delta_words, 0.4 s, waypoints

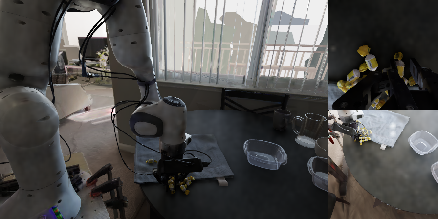R 27 541 522, 0 100 0, -99 0 -15, 27. Camera 557, 0 40 92, 100 0 0

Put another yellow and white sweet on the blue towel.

R down 3 tipaway 0 close 1
